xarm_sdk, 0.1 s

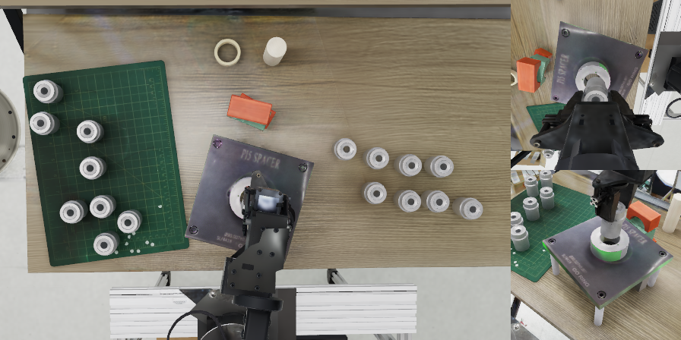R 229 -29 173, -1 2 -100, -100 1 1, 29. Camera 311 2 866, -5 -5 -100, -1 -100 5
arm.set_servo_cartesian([229.3, -29.3, 173.3, 179.4, 1.1, -90.5])
arm.set_gripper_position(486)

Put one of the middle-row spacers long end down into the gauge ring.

arm.set_servo_cartesian([229.3, -27.1, 172.9, 181.4, 0.3, -90.5])
arm.set_gripper_position(0)
